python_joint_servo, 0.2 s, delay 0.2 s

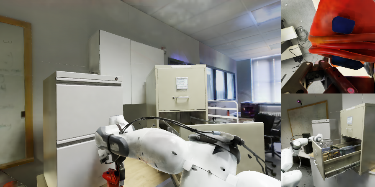R joints 54 58 -69 -68 50 93 99, 702 184 108, -2 -4 -100, 96 -27 -1, 58. Camera 43 514 555, 81 -58 2, -58 -81 -3
arm.servo_j([0.942, 1.009, -1.212, -1.179, 0.865, 1.616, 1.735])
arm.gripper.move(0.058)

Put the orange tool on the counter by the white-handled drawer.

arm.servo_j([0.942, 1.040, -1.200, -1.208, 0.882, 1.665, 1.744])
arm.gripper.move(0.018)
